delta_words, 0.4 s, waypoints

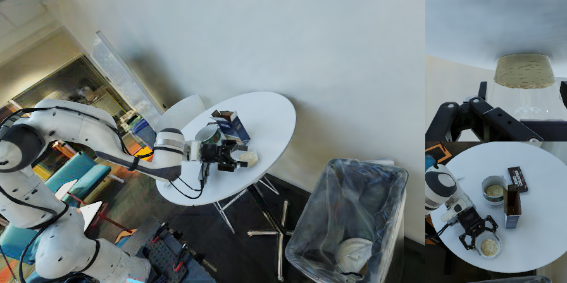R -131 485 586, 86 49 -14, 16 0 99, 81. Camera 519, -29 50 81, 87 50 0

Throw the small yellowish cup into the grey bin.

R left 2 up 32 near 2 tipright 4 open 1
